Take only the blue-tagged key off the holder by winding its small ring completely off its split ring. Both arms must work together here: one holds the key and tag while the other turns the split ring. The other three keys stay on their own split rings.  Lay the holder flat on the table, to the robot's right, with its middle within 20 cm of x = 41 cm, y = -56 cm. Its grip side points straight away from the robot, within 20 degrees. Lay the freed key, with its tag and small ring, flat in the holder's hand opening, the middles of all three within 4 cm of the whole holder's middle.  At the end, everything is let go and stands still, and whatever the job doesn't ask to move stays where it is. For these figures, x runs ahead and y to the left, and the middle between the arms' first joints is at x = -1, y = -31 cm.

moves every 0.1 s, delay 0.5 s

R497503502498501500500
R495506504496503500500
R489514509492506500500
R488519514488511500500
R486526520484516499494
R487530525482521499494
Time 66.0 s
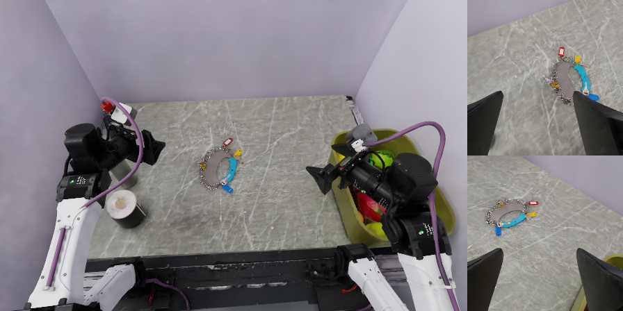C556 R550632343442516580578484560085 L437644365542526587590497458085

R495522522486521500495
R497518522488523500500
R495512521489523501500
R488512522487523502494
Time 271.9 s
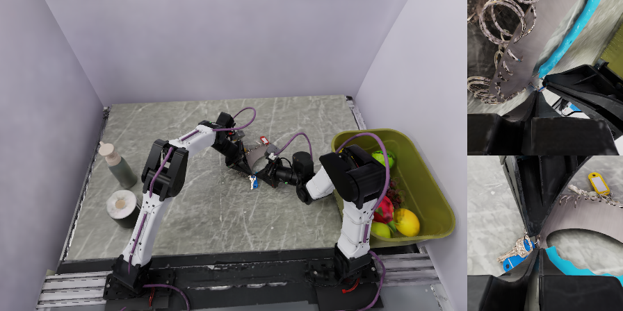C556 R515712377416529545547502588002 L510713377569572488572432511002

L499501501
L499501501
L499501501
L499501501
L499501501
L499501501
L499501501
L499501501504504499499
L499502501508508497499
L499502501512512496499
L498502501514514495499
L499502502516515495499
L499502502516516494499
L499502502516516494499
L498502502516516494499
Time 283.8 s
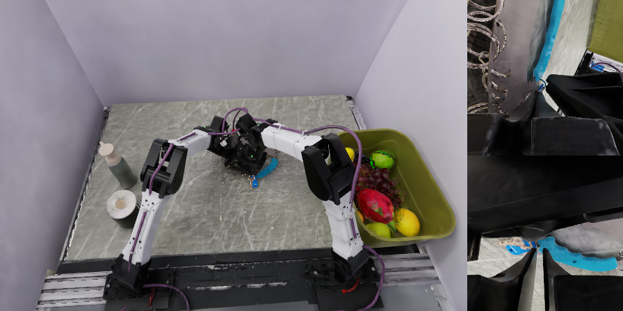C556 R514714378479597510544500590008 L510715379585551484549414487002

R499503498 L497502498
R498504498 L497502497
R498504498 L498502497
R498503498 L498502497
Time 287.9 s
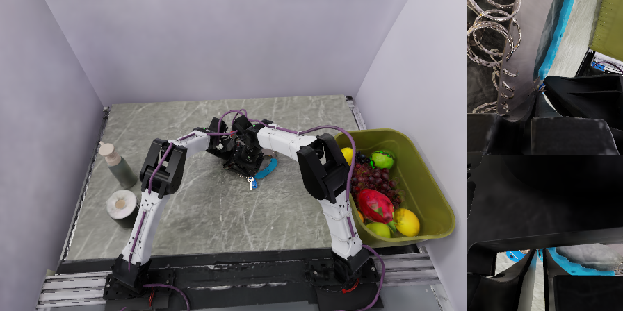C556 R511716378479598508538501592008 L509716378584551483550414488002

R499496500 L501498500
R499496500
R499496500
R499497500
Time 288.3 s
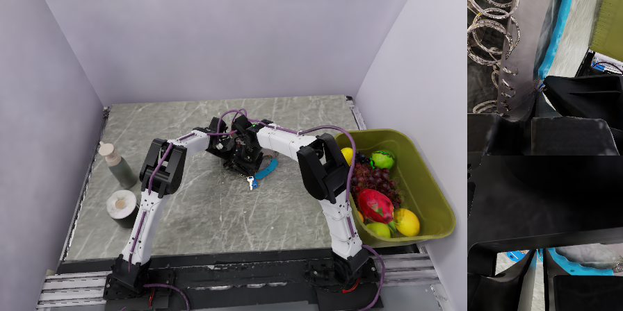C556 R511715378479597508538500593008 L509716378584551484550414488002

hold
hold
hold
hold
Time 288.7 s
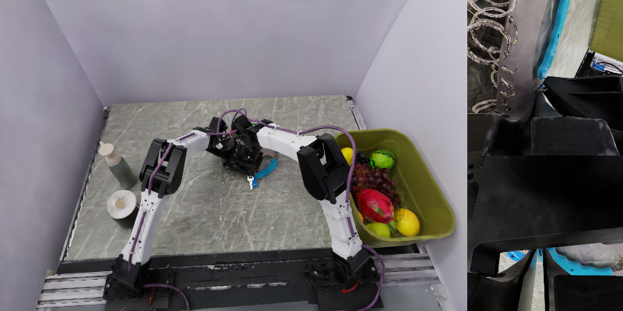C556 R511715378479597509538499593008 L509716379584551484550414487002

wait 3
R500500500499500501491 L500499499
R500500500499500501491 L499498499
R502499500502500507500 L499499499
R504499500504500513500
R506499499507500518500
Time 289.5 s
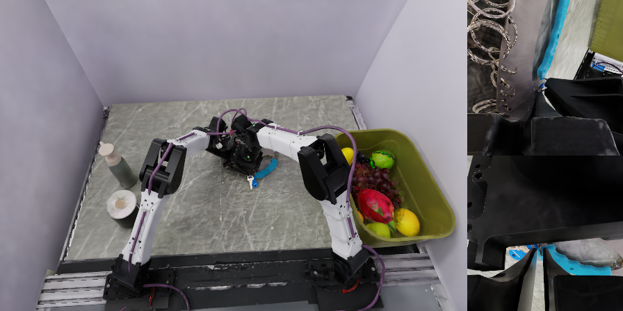C556 R511714378479597509537499593008 L509716379584551484550414487002

R506499500508500521500
R505502503509500521498 L499500500
R503504504509500521498 L498500501
R502504505510500521498 L498499502501499503499
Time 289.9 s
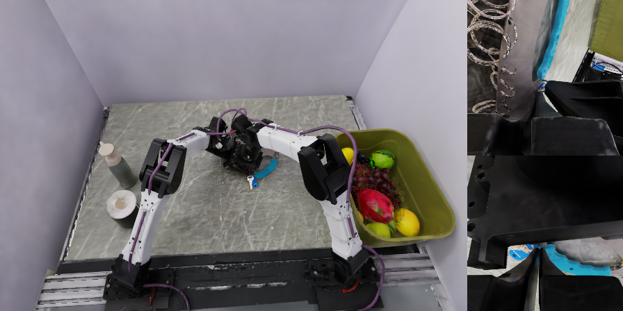C556 R511714378476596510537500593002 L509716379584551484550414487002

R502505505510500521498 L498498501501498504499
R502505505510500521498 L498497501502498505499
R502505505510500521498 L498497502502497507499
R502505504510500521498 L498496501502497507499
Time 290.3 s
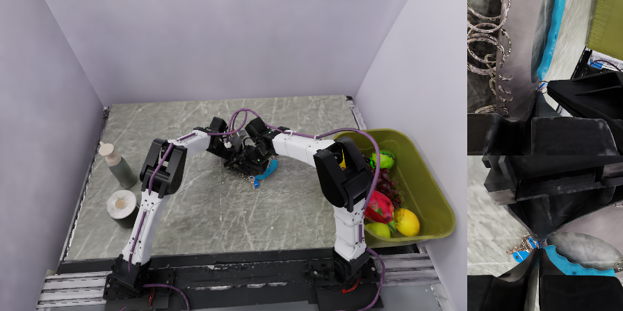C556 R512712376456588516537501593002 L510715378585549482548413487002

R501504504510501521498 L499496500501497508499
R501504503510501522498 L499496498500497508499
R501503503509501522498 L498497498499497508499
R501503503507501517498 L499496498499497508499
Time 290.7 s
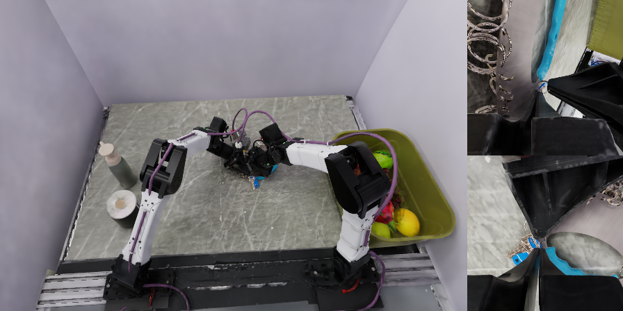C556 R513712376438574523536501593002 L509715378584551484550414486002

R501502502504501511498 L499494497499497508499
R500503502502501506498 L499494498500497506499
R500505501501501504498 L499495498500498505499
R501507500500501503498 L500497497499498504499
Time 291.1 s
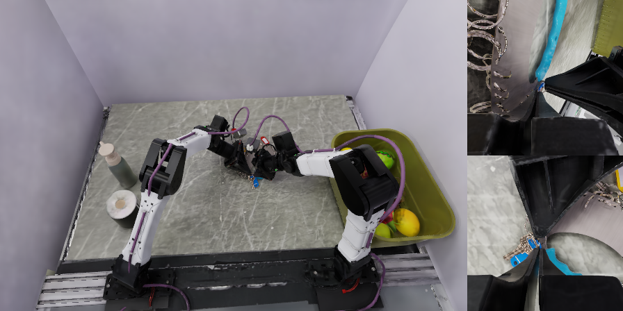C556 R513712377426560529536500593002 L510715379582555486554417485002

R502508498499501503498 L500499496498499504499
R502508498 L500499495497499503499
R501508498 L500499496498499503499
R501507499 L500499497
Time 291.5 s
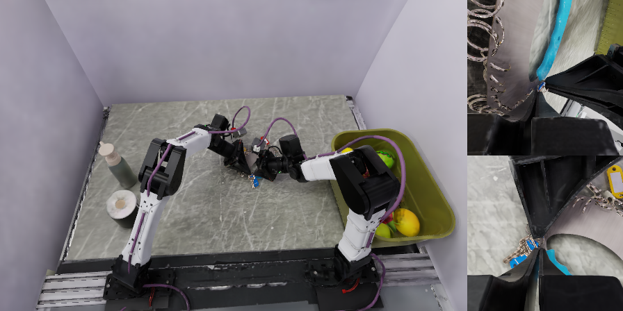C556 R513711378421553531536499593002 L509713379580559488557419485002

R501506499 L500498497
R502505499 L501497497
R502505499 L502497497
R503505499 L502497497
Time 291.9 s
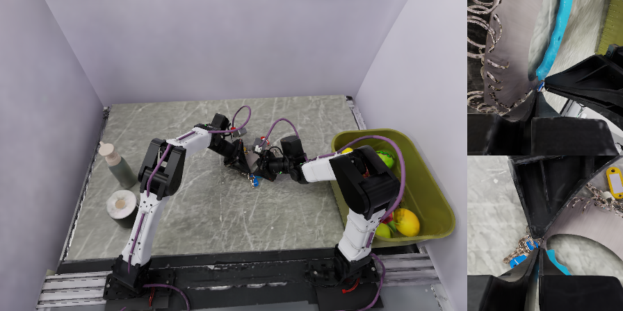C556 R513711378420551532537500593002 L509714379579560488559420486002

R503505499 L502497497
R503505499 L502497497
R502504499 L502497497
R503504499 L502497497
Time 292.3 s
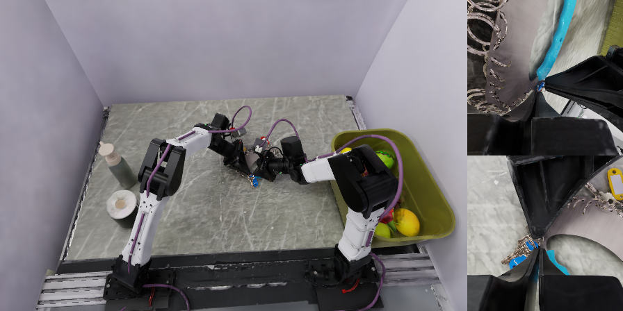C556 R512712378419550531536500593002 L509714379578562489561422487002

R503504499 L502497498
R502504499 L502497498
R502504499 L502497499
R503504499 L502497499
R502503499 L502497499
R502503499 L502497499
R502503499 L502497499
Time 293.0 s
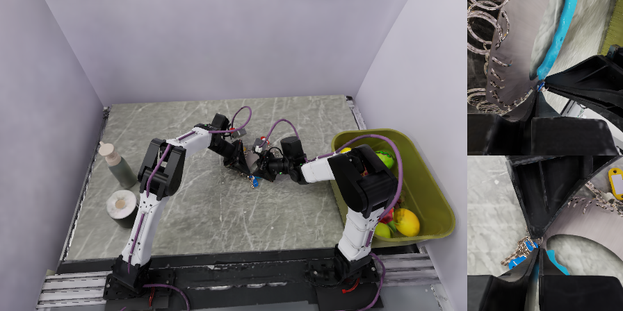C556 R512712377419550531536501593002 L509714378577562489561422488002

R502503499 L502497499
R502503499 L502497499
R502503499 L502497499
R502503499 L501497499
R502503499 L500498499
R502503499 L499498499
R502503499 L498499499
R502503499 L498499500
R501502499 L497499500
R501502500 L497499500
R501502499 L497499500
R501502500 L497499501
R501502500 L497498501
R501502500 L497498501
R501502500 L497498501
R501502500 L497498501
R501502500 L497498501
R501502500 L498498501
R501502500 L498498501
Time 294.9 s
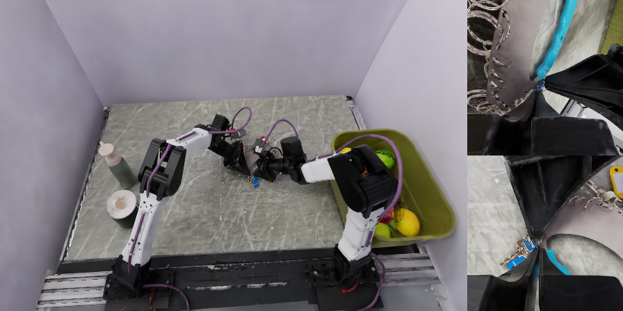C556 R513712377419551531536501593002 L509714378578562488561421487002

R501502500 L498498501
R501502500 L499499501
R501502500
R501502500 L499499500
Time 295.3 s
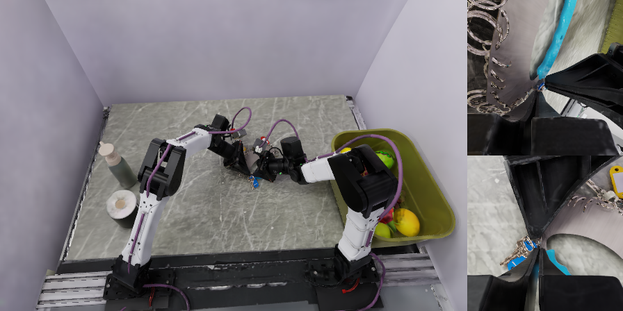C556 R513712377419551531536501593002 L509714378578561488560421487002

R501502500 L499500500
R501502500
R501502500 L499501499
R501502500 L499502499
R501502500 L498503499
L497507501
R501500502 L497508500
R501500502 L497508500
R501500502 L497508500
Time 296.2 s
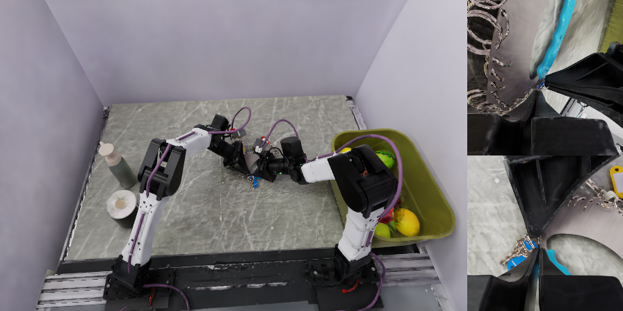C556 R513713377420551530536502593002 L509713378579560487558420487002

R501500502 L497508500
R501500502 L497508500
R501500502 L497508500
R501500502 L497508500
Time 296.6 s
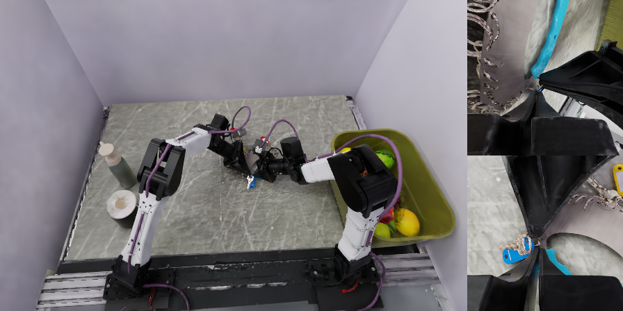C556 R513713377419551530536502593002 L509713378579559487558420486002

R501500502 L498507500
R501499502 L498506501
R501499502 L498506501
R501499502 L498505501
R501499502 L498505501
R501499502 L498505501
R501499502 L498505501
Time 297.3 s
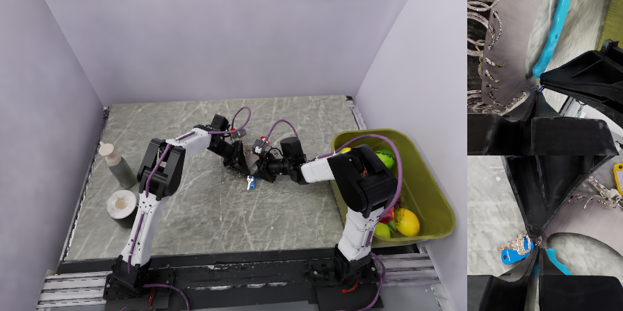C556 R513713377420552530536502593002 L509714377579560487558420487002

R501499502 L498505501
R501499502 L498505501
L498505501
L498505501
L499505501
L499504501
L499504501
L499504501
L499504501
L499504501
L500504502
L500504502
L501504502
L502504502
L502503502500500503499
L502503501501500506499
L501503501501500508499
L501504500501500510499
L501504499501501510499
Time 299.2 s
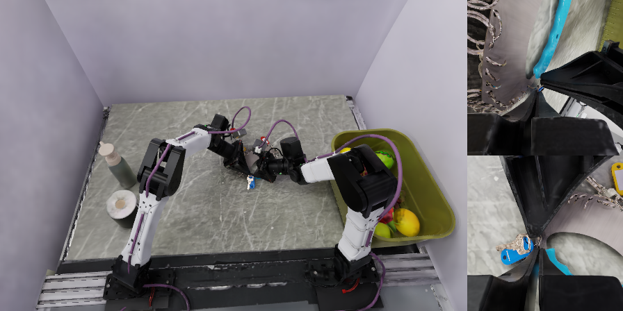C556 R513713377420552531537501593002 L509713378579561488559421486002

L501504499501501510499
R499499498 L500504499501501507499
R499499498 L500504499500501504499
R498499498 L500504499
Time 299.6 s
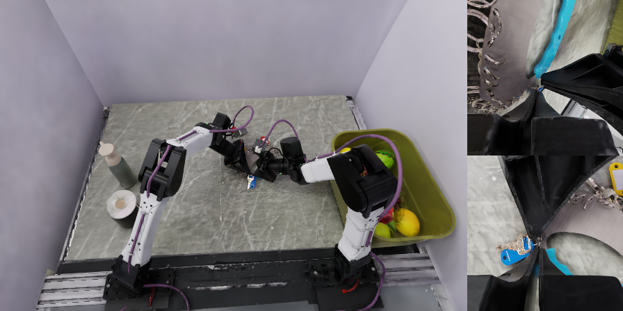C556 R513713377420552532537501593002 L509713378574566489564425486002

R499499498 L500504500
R499499498 L500504500
R499499498 L500504500
R499499498 L500504500
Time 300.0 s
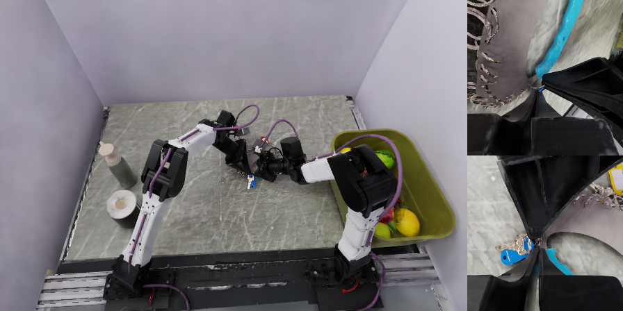C556 R513713378421552532538501593002 L509713378569572490570431485002

R499500498 L500504500
R499499498 L500504500
R499499498 L500504500
R499500499 L500504499
